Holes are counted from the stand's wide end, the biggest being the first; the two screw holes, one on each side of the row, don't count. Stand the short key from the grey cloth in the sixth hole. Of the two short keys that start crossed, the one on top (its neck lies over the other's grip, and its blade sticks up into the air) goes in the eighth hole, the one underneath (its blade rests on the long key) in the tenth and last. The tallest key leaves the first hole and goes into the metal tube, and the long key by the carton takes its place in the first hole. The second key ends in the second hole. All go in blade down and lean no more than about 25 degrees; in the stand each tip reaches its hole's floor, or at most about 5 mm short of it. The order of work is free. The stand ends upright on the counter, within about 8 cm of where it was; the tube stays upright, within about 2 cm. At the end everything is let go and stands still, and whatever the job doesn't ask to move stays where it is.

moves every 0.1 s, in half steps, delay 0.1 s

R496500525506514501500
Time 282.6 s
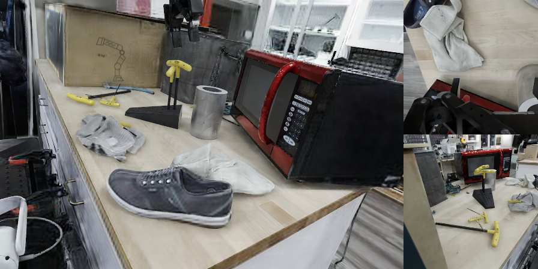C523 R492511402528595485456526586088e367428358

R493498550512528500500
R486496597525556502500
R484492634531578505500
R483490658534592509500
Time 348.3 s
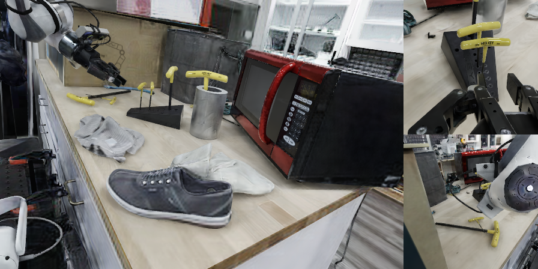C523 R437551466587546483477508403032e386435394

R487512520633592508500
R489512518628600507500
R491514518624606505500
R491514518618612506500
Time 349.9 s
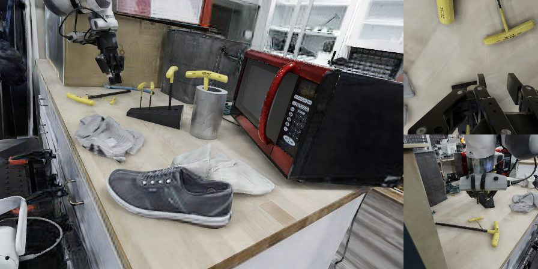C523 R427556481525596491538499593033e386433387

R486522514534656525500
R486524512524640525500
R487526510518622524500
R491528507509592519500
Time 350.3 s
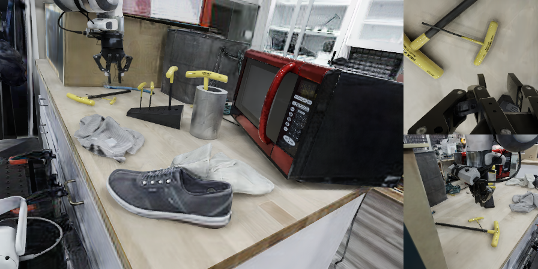C523 R424556484509600498591493542033e387433386

R492528503504568516500
R494528501500542512500
R496528499497524509500
R496526499497514507500
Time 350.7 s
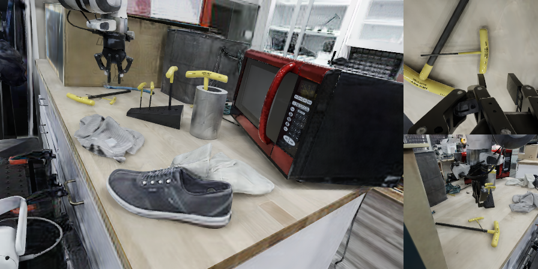C523 R424556486502600501599498511033e388433386

R497526496497510505500
R497526496497508505500
R497526496495506505500
R497524496497504505500
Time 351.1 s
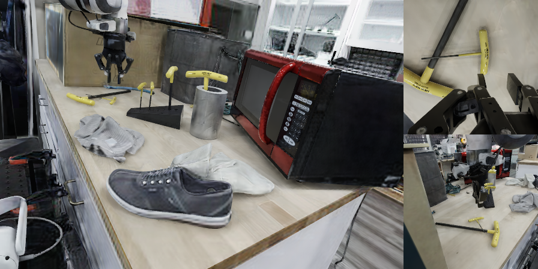C523 R424557486501600501600499507033e388433387

R498516498
R500508500
hold
R498496502
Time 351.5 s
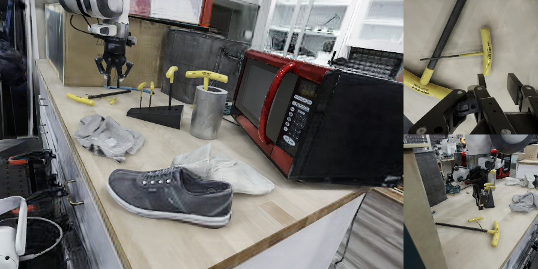C523 R423560485499600500600501506033e390434388

R498494500
R498496500
R498498498
R498498498
R499498496
R499498496
R501498496
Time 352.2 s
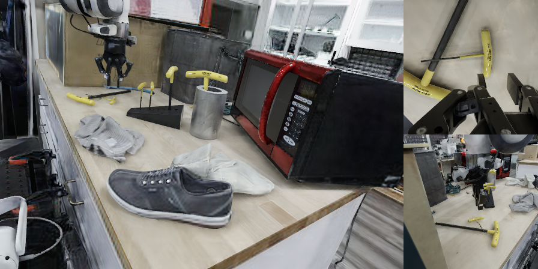C523 R423560486499600500600501506033e390434389

R501498496
R499524494497504509500
R497544494496506517500
R495556495495506519500
R497564496495502519500
R500560502496498515500
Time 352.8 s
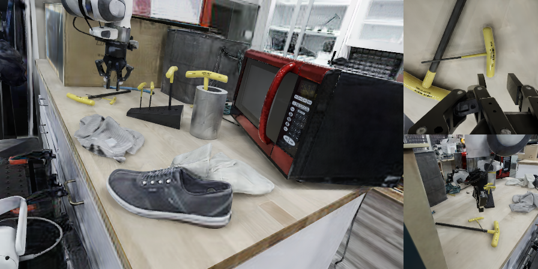C523 R423564484494600499600506501033e392435390

R501550508498496512500
R503538510501496508500
R504530512501496506500e512514525
R505526509503496506500e505512521
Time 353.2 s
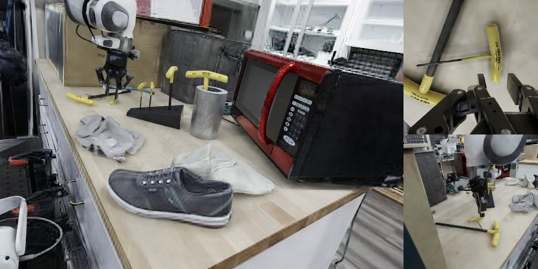C523 R422570483489599497599511500033e396438393

R503526510503496504500
R501526510502494502500
R500524510502494502500
R501522508500494502493
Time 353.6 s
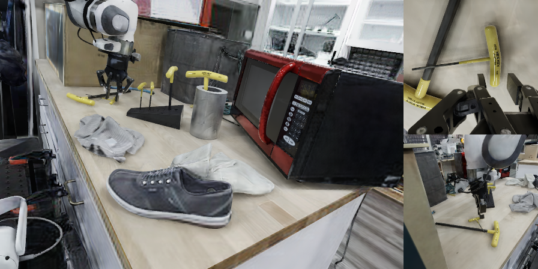C523 R423573484489599498599511500033e396438395

R501520506500494502493
R503518506500494502492
R503516508
R503514508502494502490e498506514
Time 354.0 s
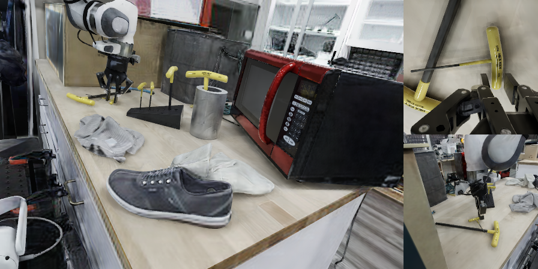C523 R422574484488599497599512500024e396439396

R503512508502494502492e498506514
R503510508502494502494
R501508508
R503508506
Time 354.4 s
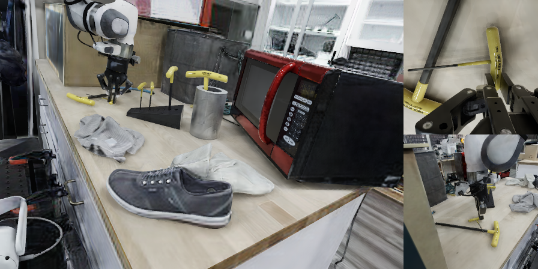C523 R422575484488599498599512501015e396439397

R503506506
R501506504
hold
hold
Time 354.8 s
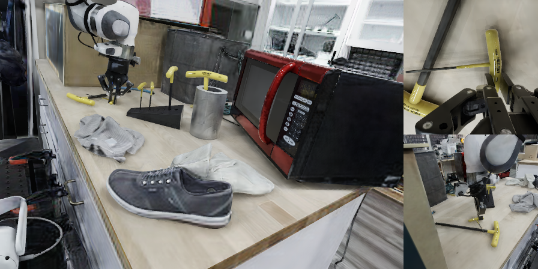C523 R423576485488599498599512503015e396440398

hold
R500498498500500500485
R500498498500500500485
R500498498500500500486
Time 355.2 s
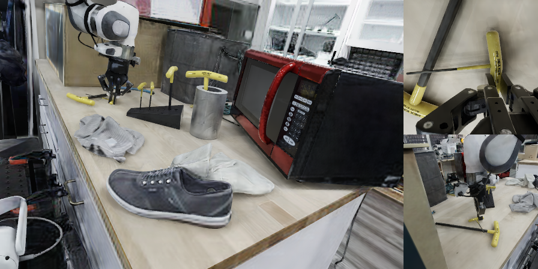C523 R423576485487599498599513503013e396440398

R500498498500500500488
R500498498500500500488
R500498498500500500488
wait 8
R500472498
R500444498
R503416493499454494490
R506398485498408488490
R507404479494372485490
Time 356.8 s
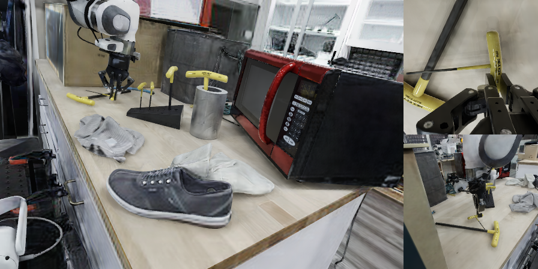C523 R423570485488599498598512514013e394438396

R510420474491356483490
R514438472486350486490
R518450471482348487490
R520454473476346489490
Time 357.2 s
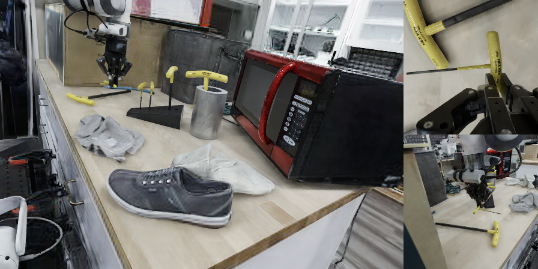C523 R424559484500600492565507576013e389435390

R520454473472346492490
R520452475467346493490
R522450474463346494490
R523452476457348494490
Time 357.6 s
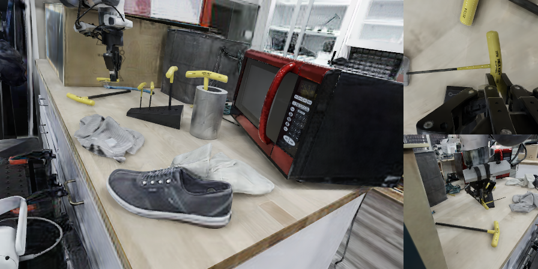C523 R425553481513598485491516598013e387433388

R523452476453350495490
R525454476445354496490
R525454478441354495490
R525456480432358494490
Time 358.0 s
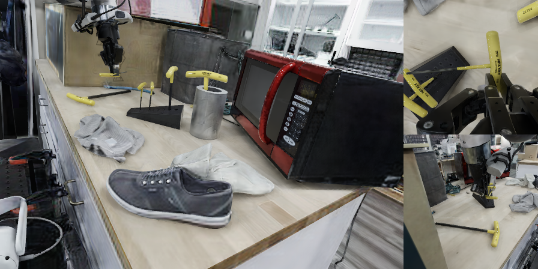C523 R427548478528594479426535558013e384432387

R523456480428360493490
R524458482420364494490
R522460485416366492490
R524462484410372491490
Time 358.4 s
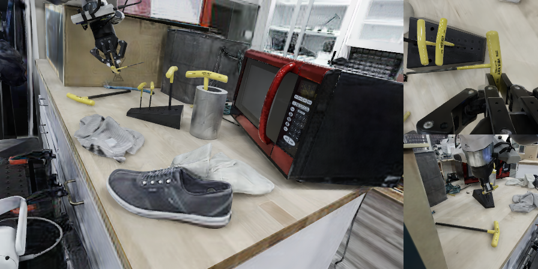C523 R429543475546585473411542480013e382432387

R522466485403376488490
R522472483397382485490
R520478485390386484490
R520482487384394481490
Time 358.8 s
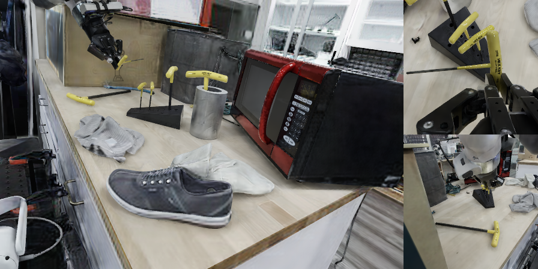C523 R432539472567569472448517417013e380432388

R521486491382400479490
R519488493377408476490
R519488495372414473490
R520490497368424469490
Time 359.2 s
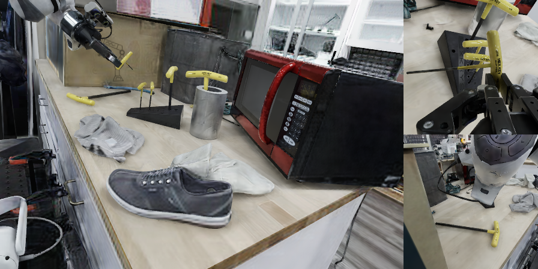C523 R434537469586545476495461408013e380433391

R520492499366430468490
R522498501361440466490
R524504500359446465490
R535522503378464472490
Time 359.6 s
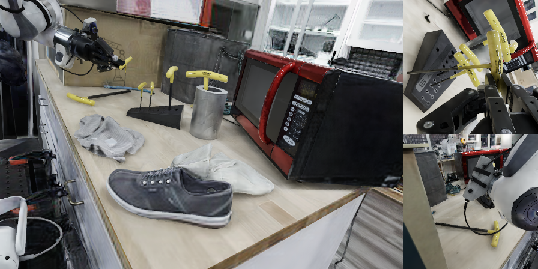C523 R438536466597518486511410458013e382436396

R545540505400478481490
R544544512433490488490
R539538516456496492490
R523522521477496495490
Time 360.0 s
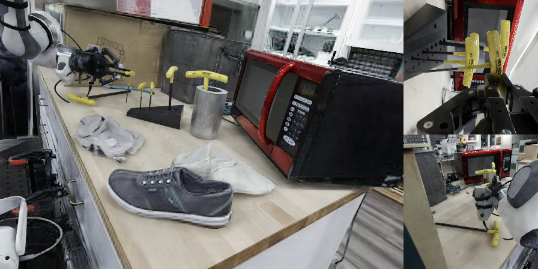C523 R444542463599504491505401509013e386440404

R512508526491496495490
R504498528497494496490
R502492528501494496490
R502492526501494496490
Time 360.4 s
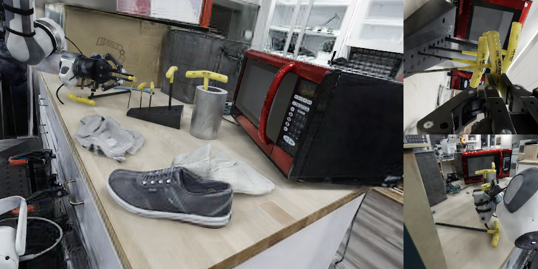C523 R446545463599504490505401516012e388442406

R502492526501494496490
R501496520
R500500512
R499502506
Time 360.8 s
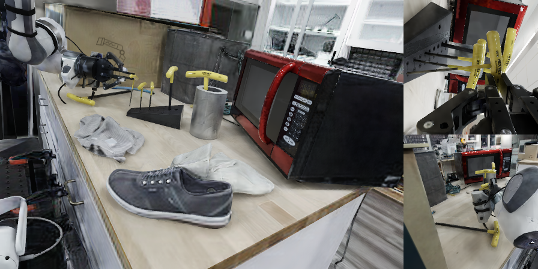C523 R446544466600502492503401516012e388443407

R498502502
hold
hold
hold
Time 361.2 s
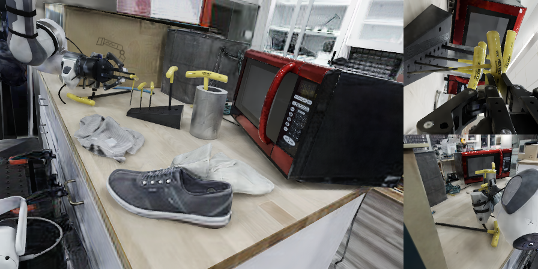C523 R446544466600502492503401516012e388443408

hold
R507506495
R513510490
R515512490
R513514490
R511516492
R507514493
R507514495
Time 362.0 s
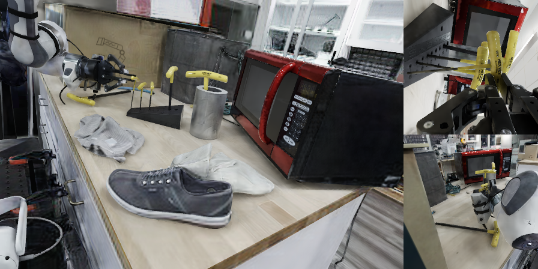C523 R447545466600501492503402517012e389444408

R507512495
R508510497
R508508499
R508508499
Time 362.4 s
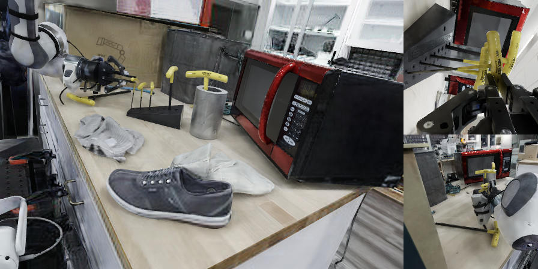C523 R447546466600501493503402518012e389444409

R510506500
R510508502
R510508500
R508510497
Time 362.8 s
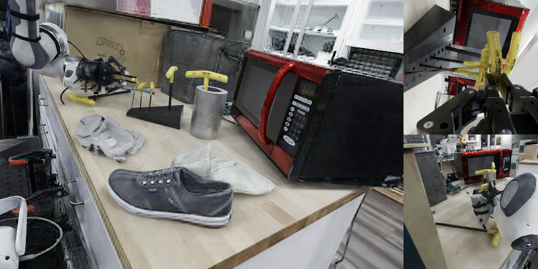C523 R448546466600501493503402518012e389445409

R505510495
R503510493
R503510493
R503510493
R503510493
R503510493
R503510493
R503510493
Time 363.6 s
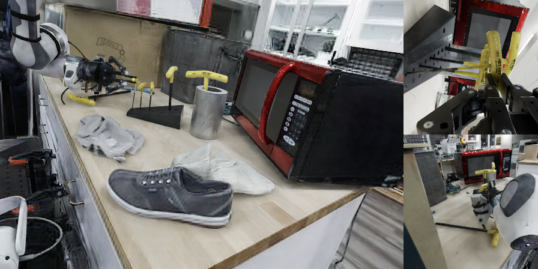C523 R448546466600501493502401517012e390445409

R501512494
R501512496
R501510496
R501510496
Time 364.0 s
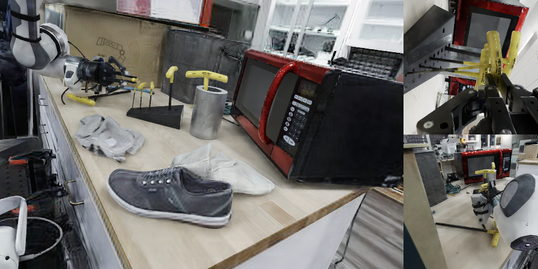C523 R448546466600501493502401516012e390445409

R501510496
R501510496
R501510496
R502500498
R502492498
R498488498
R492486499
R486482500
R482480501
R482480501
R482480501
R482480501
R482480501
R486480500
R494480501
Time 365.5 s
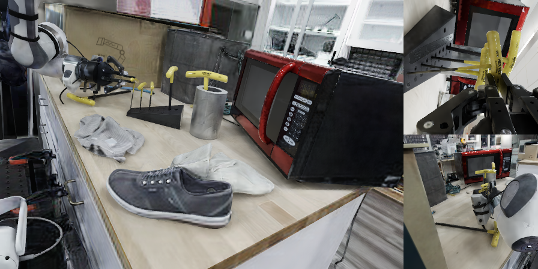C523 R446546466600502492503401515012e389445409

R500484500
R504490497
R503496495
R503500495
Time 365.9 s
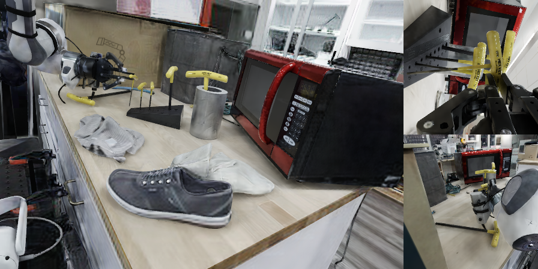C523 R446544467600502492503401515013e388443408

R502502498
R502502500
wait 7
R510508497
R517512493
R517512493
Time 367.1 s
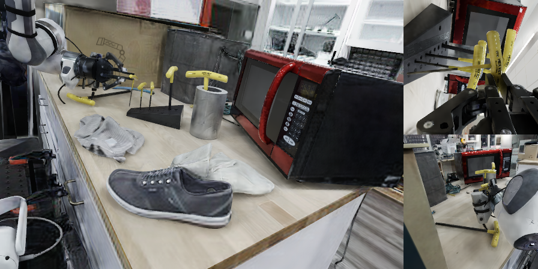C523 R446544466600502492503401516013e388443407

R514514496
R508514501
R503516504
R501516506
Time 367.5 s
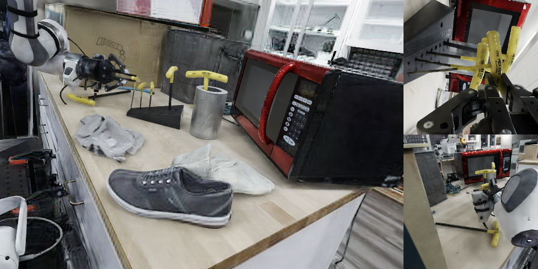C523 R448545465600503491504401516013e388443407

R501516506
R503516506
R503516508
R505514509
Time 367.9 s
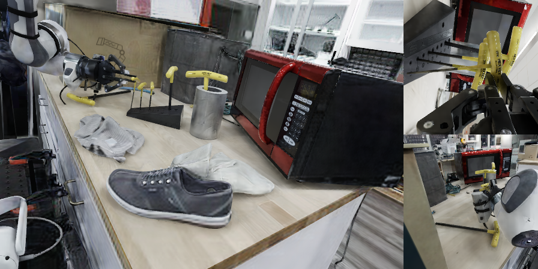C523 R448545464600503491504402517013e389443407

R506514511
R506514513
R504516512
R503516510
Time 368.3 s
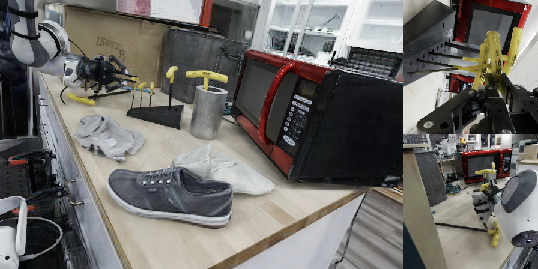C523 R449546465600502491504402517013e389443408

R501516508
R499516508
R499516508
R499514508
R499514508
R499512508
R499512508
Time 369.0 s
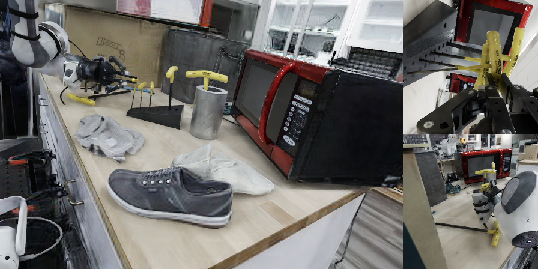C523 R449546465600503491504402517013e389444408

R499510508
R499510506
R499510504
R499510504
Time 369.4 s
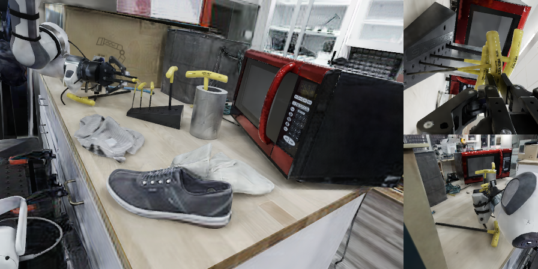C523 R449546465600502492503401517012e389444408

R499512504
R501512504
R501510504
R501510504
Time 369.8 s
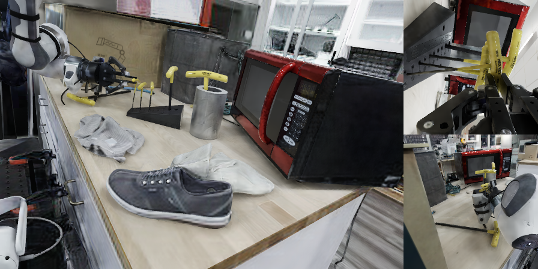C523 R449546465600501492502401516013e389445409

R501510504
R501510504
R500510502
R502502500
R504492497
R498490500
R492486503
R489484506
R483482507
R483480507
R484480502
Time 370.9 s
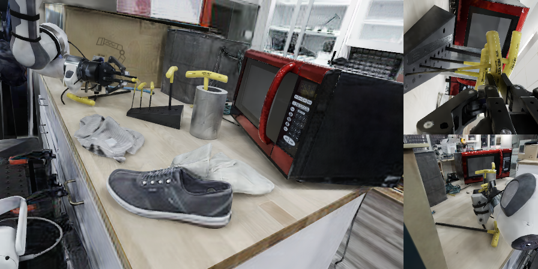C523 R448546466600501493502401515013e389445409

R490480498
R491482495
R493482493
R493482493
R493482493
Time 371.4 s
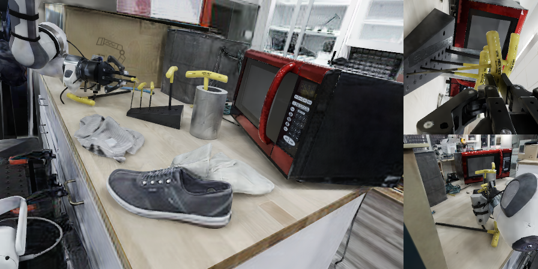C523 R447546467600502494503401515012e389445409

R495480495
R497482494
R499484496
R499490496
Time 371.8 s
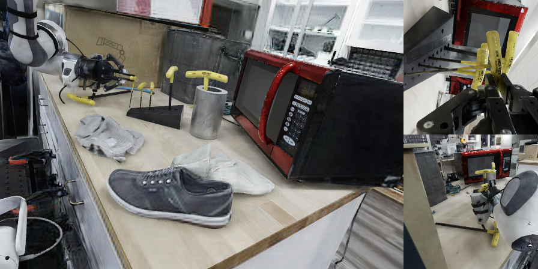C523 R446545467600502492503401515012e388444408

R499498496
R499502496
R499504496
R500504498
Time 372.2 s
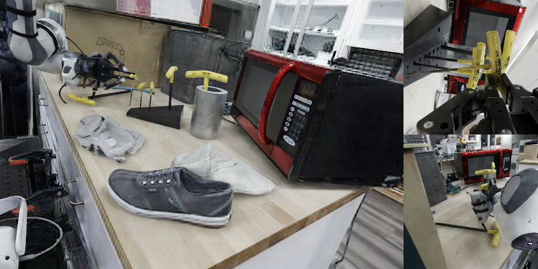C523 R446544467600502492503401516012e388443408

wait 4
R510504499
R517508495
R519510493
R519512495
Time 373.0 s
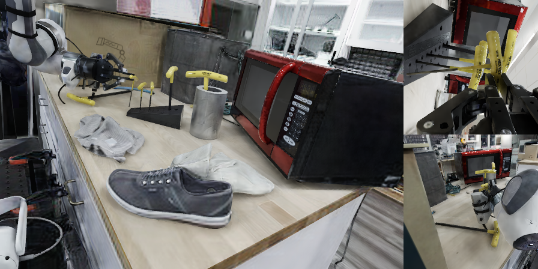C523 R446544466600502492503401517012e388443408

R518514497
R514514502
R512514502
R513516504
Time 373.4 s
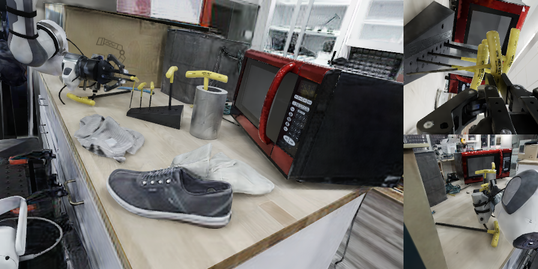C523 R447545465600502492504402517012e388443408

R513516504
R515516506
R515516506
R515518508
R516518510
R513520508
R513520506
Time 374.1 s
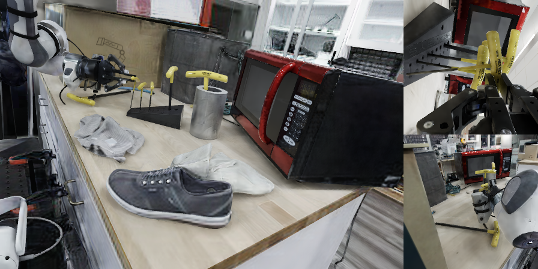C523 R448545466600502492503402517012e388443408

R511522504
R509522503
R509520503
R509520503
R509518505
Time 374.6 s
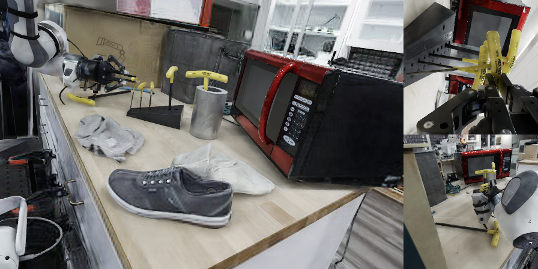C523 R448546465600502492504402517012e388444408

R511518504
R511516504
R511516504
R509516505
R507512505
R505510503
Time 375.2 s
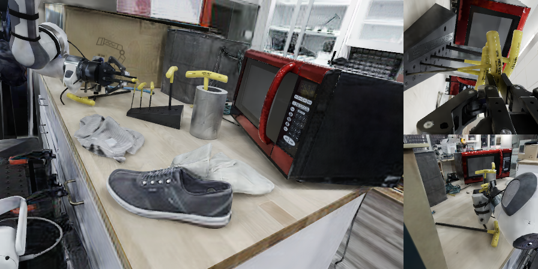C523 R448547465600502493503401517012e389444409

R505510503
R504510501
R502510500
hold
